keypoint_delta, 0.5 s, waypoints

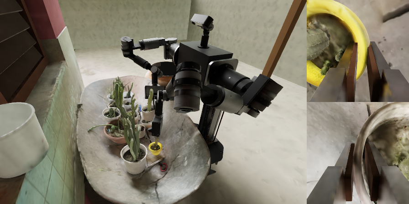R 14 635 837, 2 71 -70, -99 -10 -13, 9. L 19 709 609, -5 96 -29, 16 30 94, 8. Camera 791, 0 56 83, 100 0 0

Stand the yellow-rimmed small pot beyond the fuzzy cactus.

R500500500491500499509501502 L499491500499497494501501508
